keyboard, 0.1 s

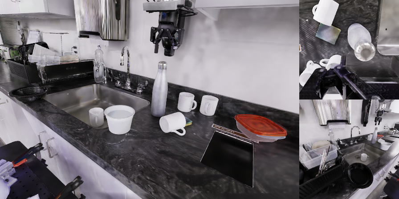R 66 52 657, -1 100 -1, -83 -1 56, 75. Camera 490, 3 38 92, 100 -8 0

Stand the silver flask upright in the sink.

> f13
